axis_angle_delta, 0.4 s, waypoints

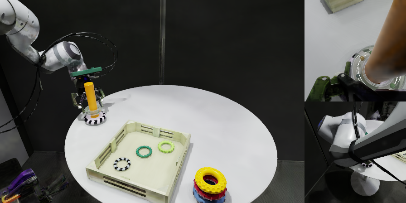R 535 283 59, -9 -67 -74, -99 13 1, 85. Camera 175 -487 548, 61 63 -48, 72 -70 0

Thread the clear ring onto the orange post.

position: 0.3 0.3 -1.8; rotation: 0.99 -0.12 -0.02 1.6; gripper: 8.8
